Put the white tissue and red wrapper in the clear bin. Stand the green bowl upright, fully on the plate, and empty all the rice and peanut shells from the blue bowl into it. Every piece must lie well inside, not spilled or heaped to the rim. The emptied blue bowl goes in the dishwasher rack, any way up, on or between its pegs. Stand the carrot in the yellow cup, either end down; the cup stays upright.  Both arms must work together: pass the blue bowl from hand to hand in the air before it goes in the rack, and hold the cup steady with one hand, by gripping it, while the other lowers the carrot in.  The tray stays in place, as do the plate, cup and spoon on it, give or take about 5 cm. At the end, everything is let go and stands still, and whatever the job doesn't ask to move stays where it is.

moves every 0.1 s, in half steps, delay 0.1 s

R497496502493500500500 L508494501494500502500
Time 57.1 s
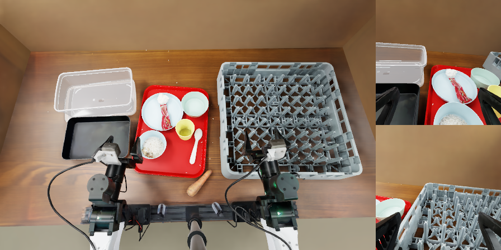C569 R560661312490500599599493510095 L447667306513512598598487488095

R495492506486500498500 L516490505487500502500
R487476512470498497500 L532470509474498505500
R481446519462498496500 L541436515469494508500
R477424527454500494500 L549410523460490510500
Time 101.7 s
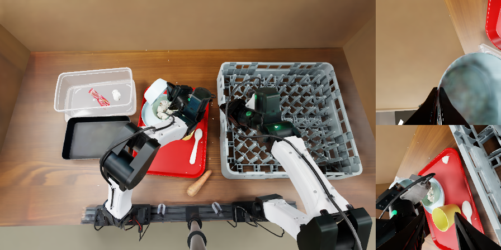C569 R531668333449565556559574468038 L479673362443518580455575452004

L492516493495500506497
L495512496
L497508500
L501502502
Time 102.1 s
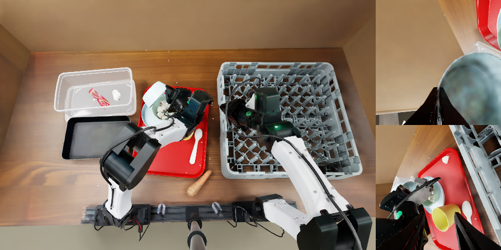C569 R531668333449565556559574468038 L478676360443519580453572449004

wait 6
L501492502
L501482502500500497497
L507466500502502486497
L513448501505504474497
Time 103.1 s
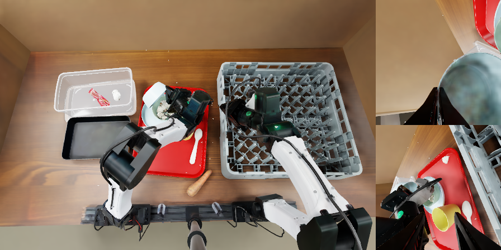C569 R531668333449565556559574468038 L477677360442520579451569447004

L528424501513508446497
L541402505519510421497
R489500498 L554402505523506399497
R477500499 L560418503519502387497
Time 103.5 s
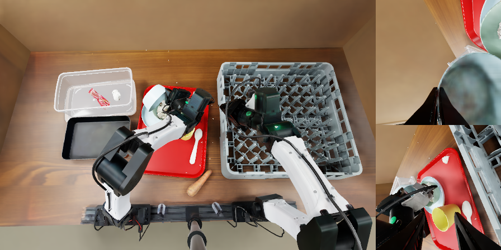C569 R531668333449565556559574468038 L478675357447533578460572443004

R467500499 L562436499511496383497
R456500498502498499500 L563444498504492383497
R457502499 L562440499499482384497
R462504498 L560436498495476385497
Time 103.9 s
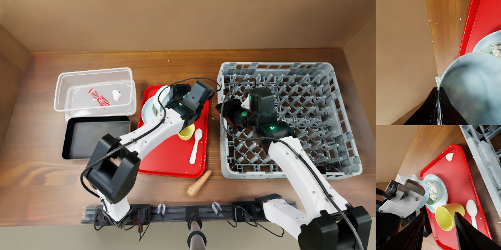C569 R526667332448564556559575469038 L486672355464556575497580440004

R476504501 L553434498490468388497
R487502502 L550436498485462392497
R494500505 L548444497482462401497
R492500503 L547456500480464413497
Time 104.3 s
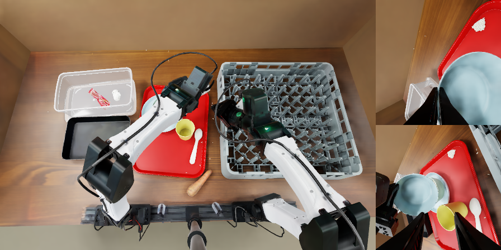C569 R523668332448565556559574468038 L492666353483575564541565436004

R494498502 L539474499481472434497
R494496502 L532486499485478449497
R497496502 L523486501490486465497
R497496502 L515482504495490476497
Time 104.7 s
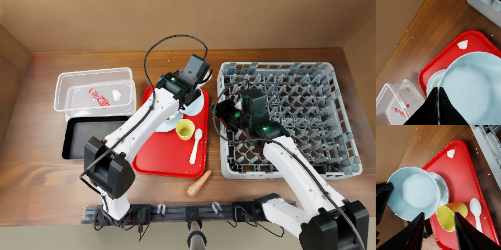C569 R522668332449565556559574468038 L497663352497583556565544438004

R498496501 L509480506500494483497
R498496501 L505480506501496487497
L505480506502498489497
L503480508502498489497
